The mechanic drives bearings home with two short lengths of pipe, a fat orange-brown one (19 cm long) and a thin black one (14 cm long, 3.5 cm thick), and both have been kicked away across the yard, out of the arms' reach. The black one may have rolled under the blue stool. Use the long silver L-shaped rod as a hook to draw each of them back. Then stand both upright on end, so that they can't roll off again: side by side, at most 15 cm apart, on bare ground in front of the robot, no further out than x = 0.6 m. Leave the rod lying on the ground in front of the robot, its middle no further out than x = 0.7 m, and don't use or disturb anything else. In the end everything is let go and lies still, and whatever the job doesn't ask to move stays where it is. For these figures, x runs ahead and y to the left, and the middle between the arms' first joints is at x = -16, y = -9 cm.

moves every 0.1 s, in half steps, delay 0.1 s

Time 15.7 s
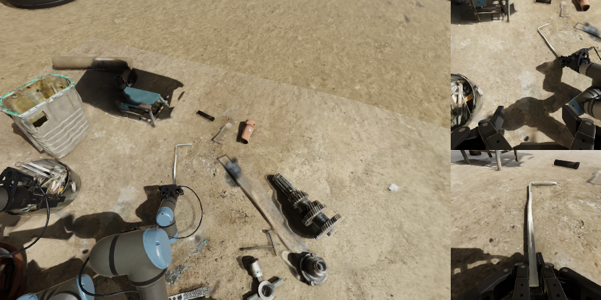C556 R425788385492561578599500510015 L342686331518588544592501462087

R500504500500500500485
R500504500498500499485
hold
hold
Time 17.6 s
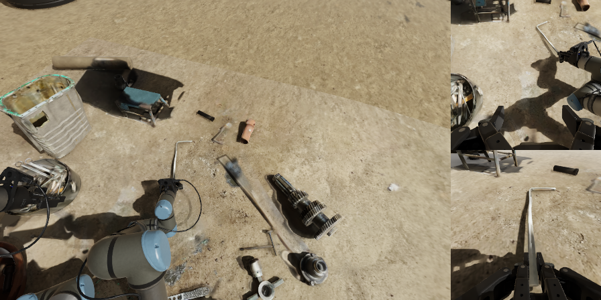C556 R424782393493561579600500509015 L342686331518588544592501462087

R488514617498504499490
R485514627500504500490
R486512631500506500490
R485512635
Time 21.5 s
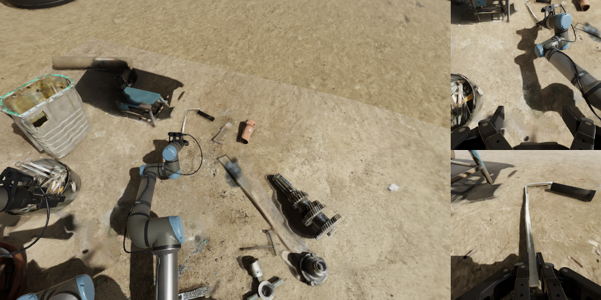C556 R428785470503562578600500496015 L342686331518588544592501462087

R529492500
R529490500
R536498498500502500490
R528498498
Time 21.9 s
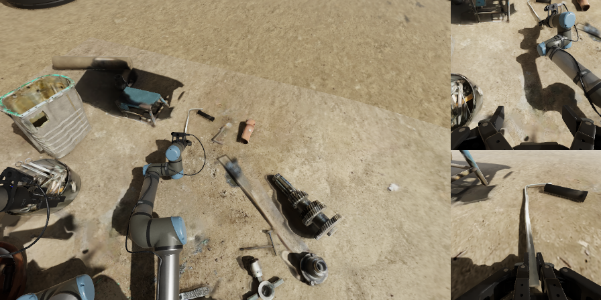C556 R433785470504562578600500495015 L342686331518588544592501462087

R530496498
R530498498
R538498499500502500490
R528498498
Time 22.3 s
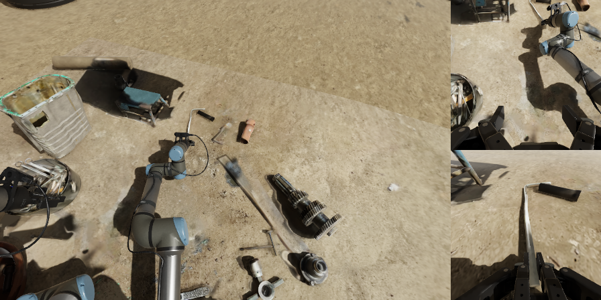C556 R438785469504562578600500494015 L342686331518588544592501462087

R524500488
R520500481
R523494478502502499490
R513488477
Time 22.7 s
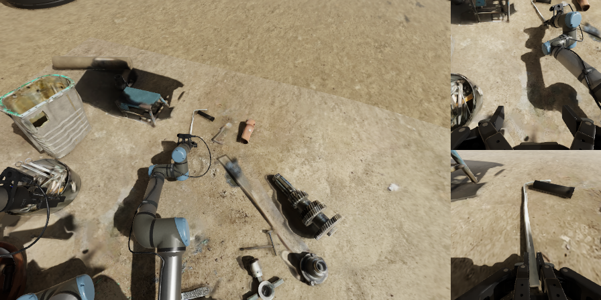C556 R442787467505562578600500494015 L342686331518588544592501462087

R506490473
R501488469500502500490
R499490468
R499488468500504500490
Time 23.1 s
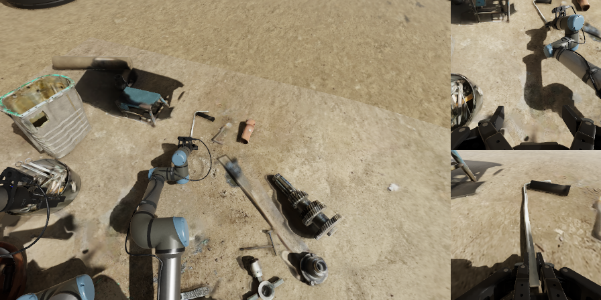C556 R443787462506562578600500493015 L342686331518588544592501462087

R499490468
R499488468502504501490
R499490468
R499490468502504501490
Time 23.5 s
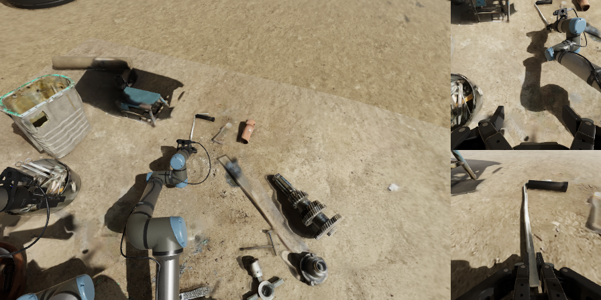C556 R442787456507562578600500491015 L342686331518588544592501462087

R499490468
R500490466502504499490
R501490477
R501490477500504500490
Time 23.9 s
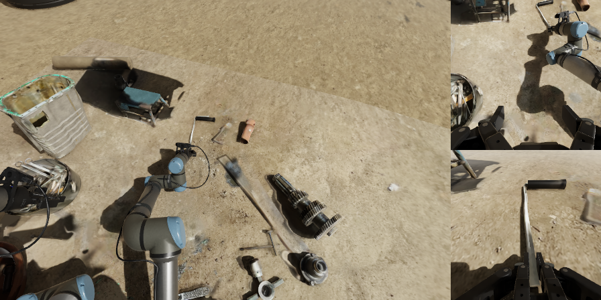C556 R442787450509562578599500489015 L342686331518588544592501462087

R499490477
R500490466500504500490
R497490468502504499490
R497490468
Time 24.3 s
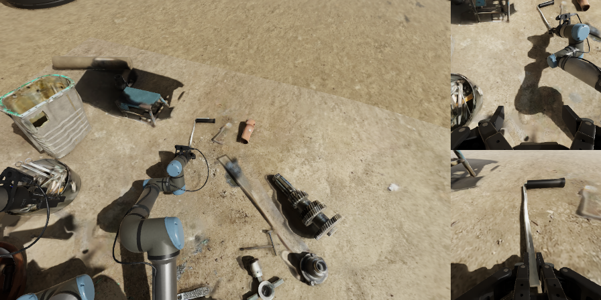C556 R442787445510562577599500487015 L342686331518588544592501462087

R499490477
R499490477502504501490
R497490474
R497492468
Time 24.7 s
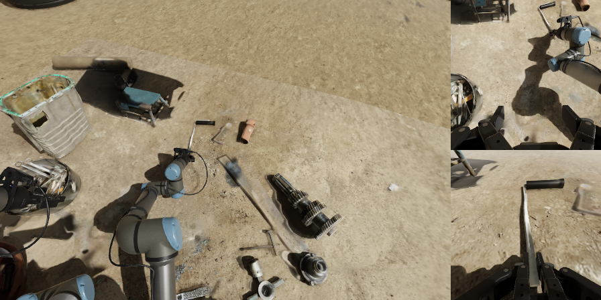C556 R441786440512562578599500485015 L342686331518588544592501462087

R497490468500504500490
R497492468
R497490468
R497492468502504501490
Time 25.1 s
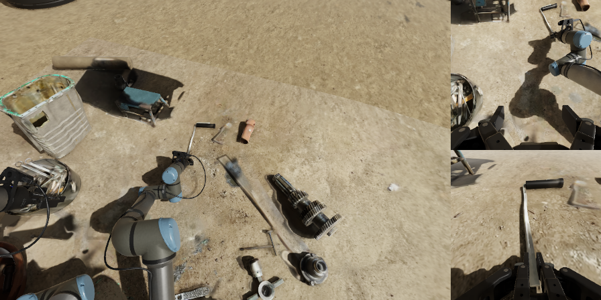C556 R441786434514562577599500483015 L342686331518588544592501462087

R495492469
R495492469502506501490
R497492470
R495490467
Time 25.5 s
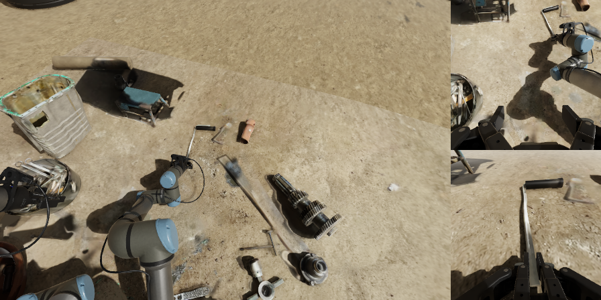C556 R440787429515562577598500480015 L342686331518588544592501462087

R495492467501504498490
R493492467
R495492469502506501490
R495492467
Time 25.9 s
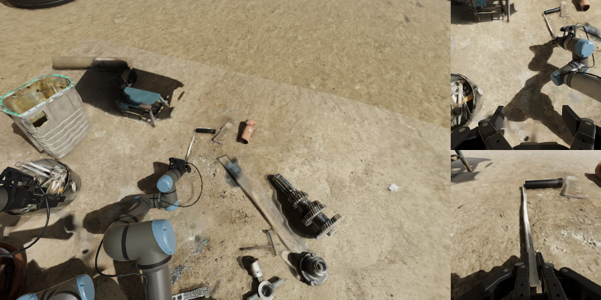C556 R439787423517562576598499478015 L342686331518588544592501462087

R495492469
R495492467501504498490
R493492469
R493492469500506500490
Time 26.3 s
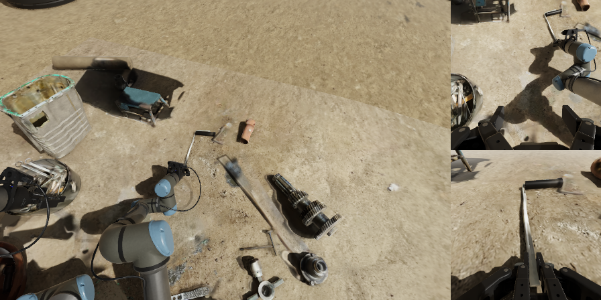C556 R437787417519562576597500476015 L342686331518588544592501462087

R493492469
R493492469
R493492467502504499490
R496492478
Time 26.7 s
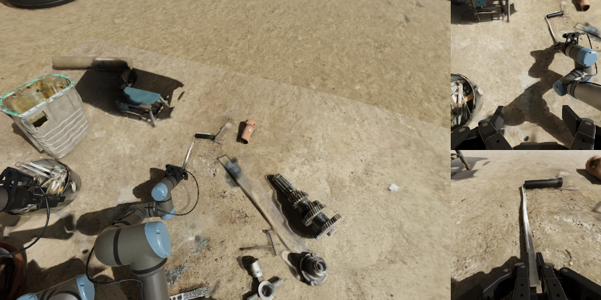C556 R436786411520562576597500474015 L342686331518588544592501462087

R494492477
R495492475502502501490
R493494467500504500490
R493494469
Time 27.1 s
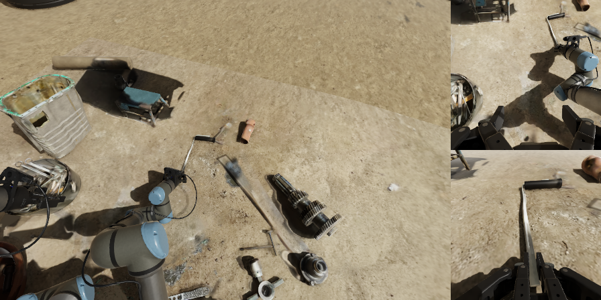C556 R435786406522562575596500472015 L342686331518588544592501462087

R493492469500504500490
R494494477
R494492477502504501490
R492494477
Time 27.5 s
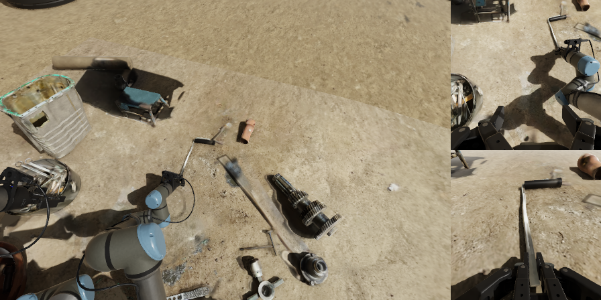C556 R434786401523562575596500470015 L342686331518588544592501462087

R491494468502504501490
R491494468502504501490
R491494468
R491492468500504500490
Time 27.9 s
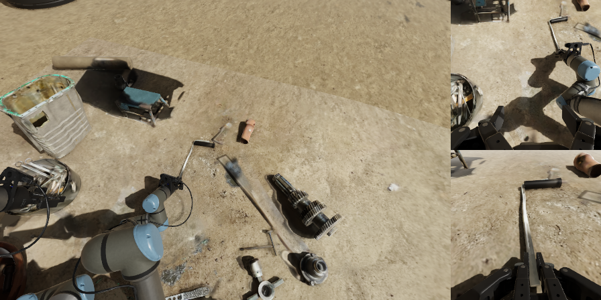C556 R432787396525562574595500468015 L342686331518588544592501462087

R494492479
R494494479500504500490
R494496479
R490496470502504501490
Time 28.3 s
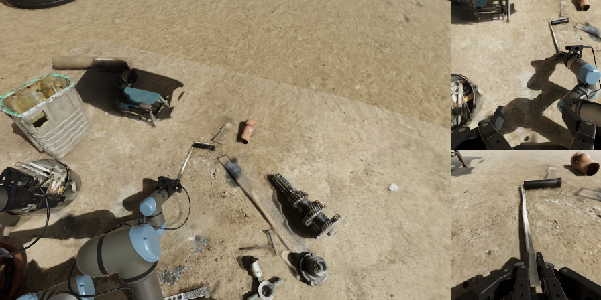C556 R430786392526562574594500467015 L342686331518588544592501462087

R490494470502504501490
R489494467
R494492479500504500490
R492492479
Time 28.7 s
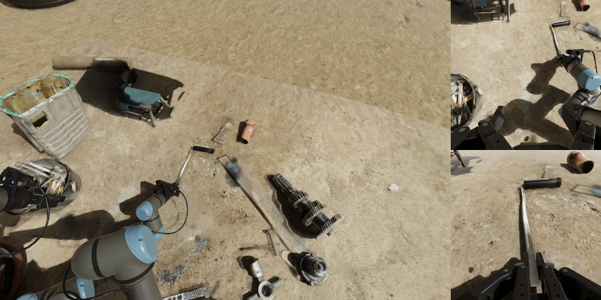C556 R429787386528562573594500465015 L342686331518588544592501462087

R492494477500504500490
R489496467502504499490
R488494469
R488494469502504501490
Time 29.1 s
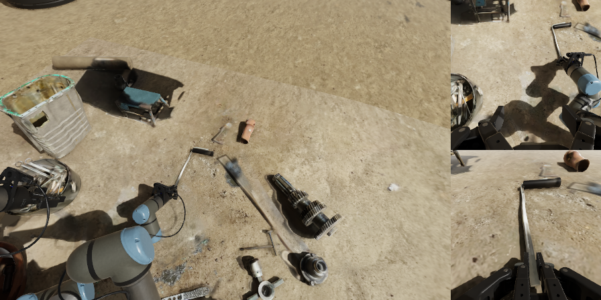C556 R427787382530562573593500463015 L342686331518588544592501462087

R492494479
R492494479500504500490
R490496476
R486494469500504500490
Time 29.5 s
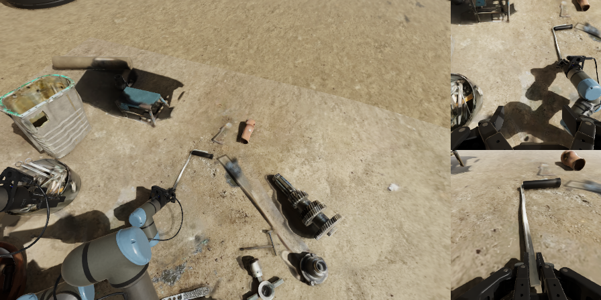C556 R425786378531562572592500461015 L342686331518588544592501462087

R486496469502504501490
R488494469502506501490
R488496469
R488494469500504500490
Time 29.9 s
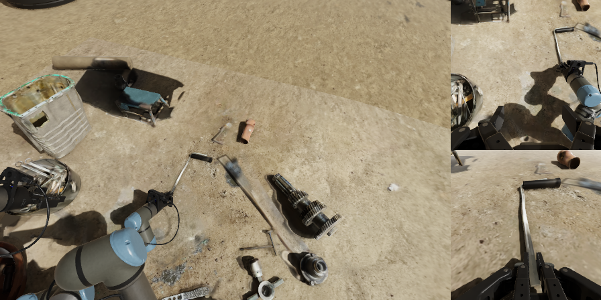C556 R423786372533562571591500458015 L342686331518588544592501462087

R486496469500504500490
R486496469
R486496471502504501490
R488496471502504501490
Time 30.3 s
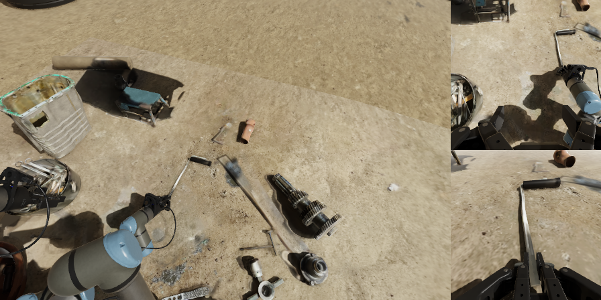C556 R420787367534562571590500456015 L342686331518588544592501462087

R489494474
R495496496
R499496518
R500496529
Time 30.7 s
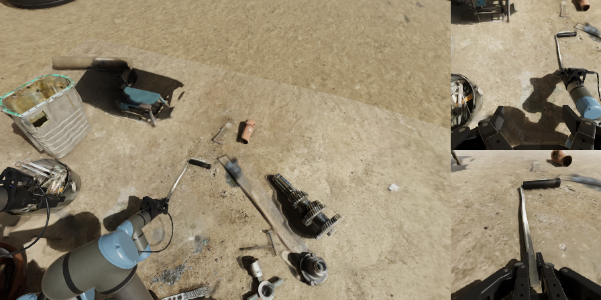C556 R418786364535562570589500455015 L342686331518588544592501462087

R505500526
R508500528
R511500533
R508500523
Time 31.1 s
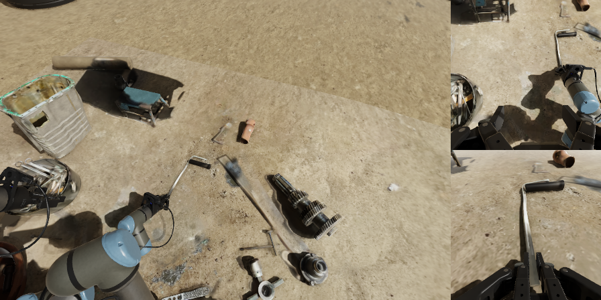C556 R419786369535562570589500455015 L342686331518588544592501462087

R508500523
R510500524
R510500524
R507502512500502500540
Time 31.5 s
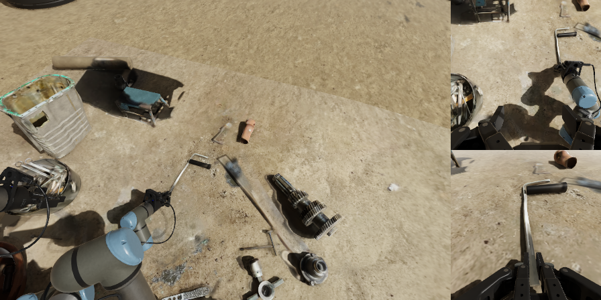C556 R420786374535562570589500455014 L342686331518588544592501462087

R503504503500502500540
R502470501500502500540
R502436501500500500533
R503392503500500500519
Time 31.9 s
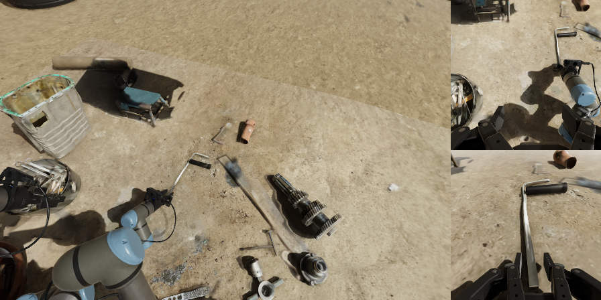C556 R421785375536562570589500454045 L342686331518588544592501462087

R505380506500500500507
R505414506
R501460504
hold
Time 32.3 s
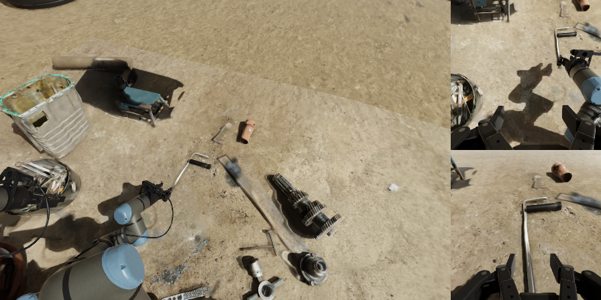C556 R421768375536562570589500454058 L342686331518588544592501462087

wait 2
R521464515496508513500
R539428530490518526500
R556396544487526536500
R554396543485526535500
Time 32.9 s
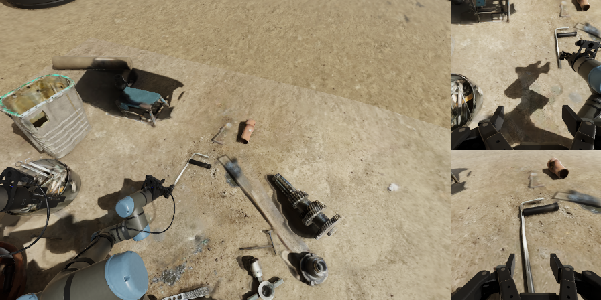C556 R425760379534568565585507448058 L342686331518588544592501462087

R554398541487526536500
R553396541487526538500
R534434527493516523500
R515468513497506510500
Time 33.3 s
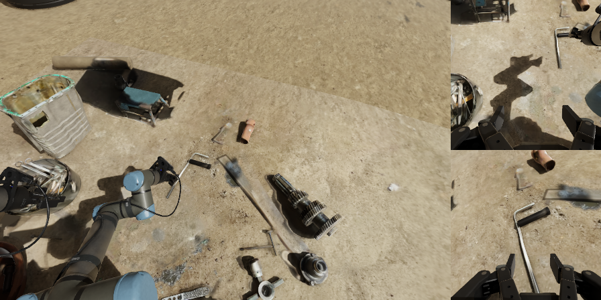C556 R434743386527580554573519435058 L342686331518588544592501462087

hold
hold
hold
R501502502498502501500
R502510515495506509500
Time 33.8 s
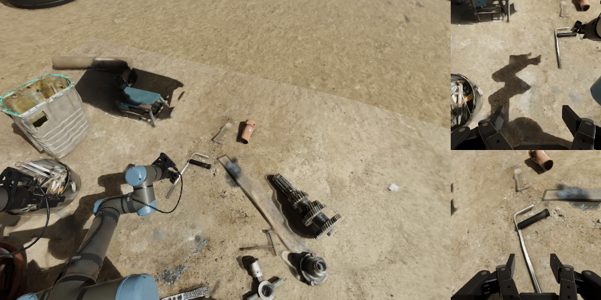C556 R435741387526581553572520434058 L342686331518588544592501462087

R505522533492510519500
R510538551489514528500
R515548561487520536500
R521556569483526543500
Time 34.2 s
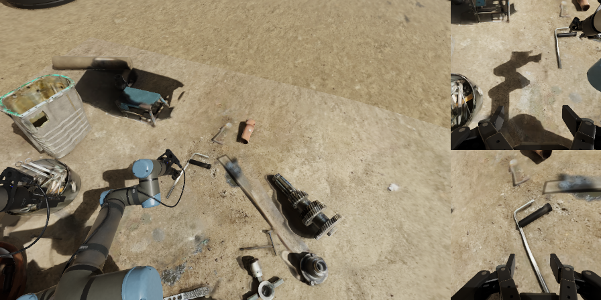C556 R436745393519586547565525428058 L342686331518588544592501462087

R527562571481532549500
R535566573478536554500
R545566568476540558500
R553562562473542561500
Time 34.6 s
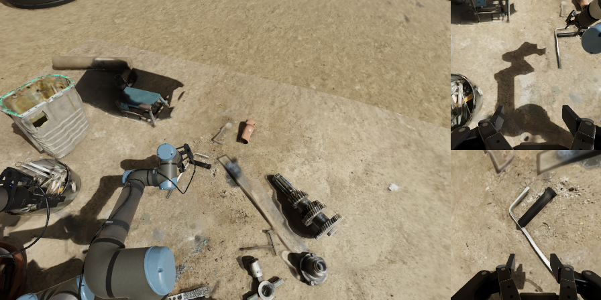C556 R441756406499594534540532414058 L342686331518588544592501462087

R560558551473544561500
R562552544473544561500
R567546533475544557500
R568538524473542555500
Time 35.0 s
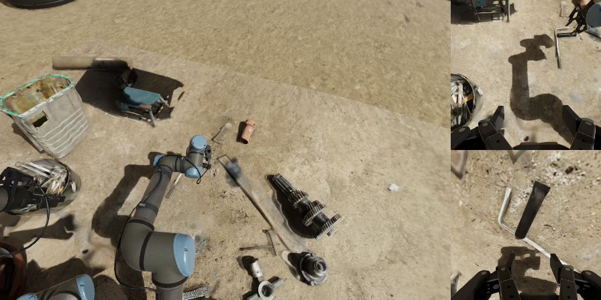C556 R451765416471593523503525403058 L342686331518588544592501462087

R566530516475540549500
R560522510479534544500
R553518505483528537500
R541512502488522528500
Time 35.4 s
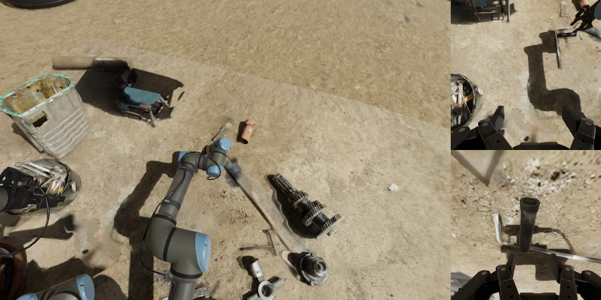C556 R462770419449584520475507403058 L342686331518588544592501462087

R527508502492514519500
R511504499496506507500
R504504501
hold
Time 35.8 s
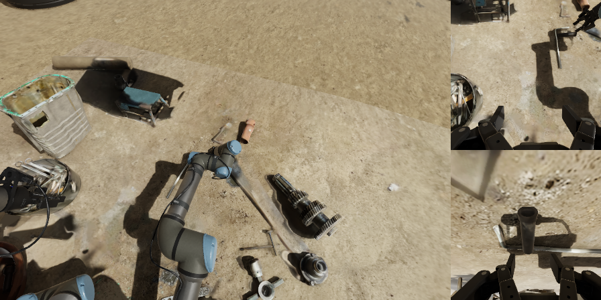C556 R467771419442579520467500406058 L342686331518588544592501462087

hold
hold
hold
R497512503
R492522506
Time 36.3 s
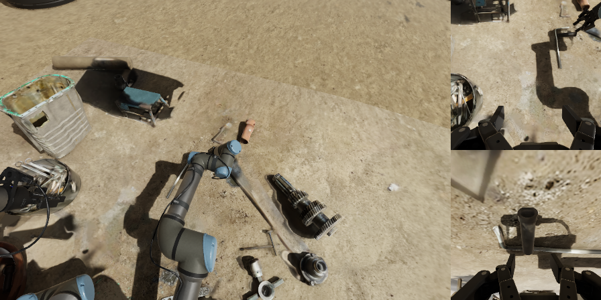C556 R467771419442579520467500406058 L342686331518588544592501462087

R491526508
R491526508
R491530508
R488528511
